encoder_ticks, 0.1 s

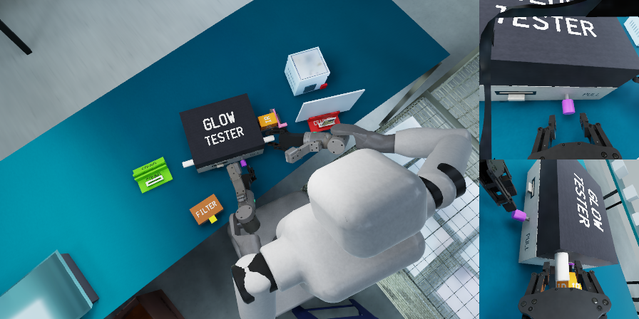R joints 21 53 -69 -103 -10 3 -1, 383 -49 111, 55 70 -45, 70 -9 71, 39. L joints 34 9 17 -115 -19 25 7, 327 88 59, 75 -30 -60, -16 -95 28, 38. Camera 64 237 1263, 24 -12 -96, -43 -90 1
2285,2653,1262,880,1933,2080,2038,39,2436,2150,2240,745,1828,2333,2130,38

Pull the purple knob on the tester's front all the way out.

2285,2653,1262,880,1933,2080,2038,40,2433,2145,2230,749,1801,2339,2121,39
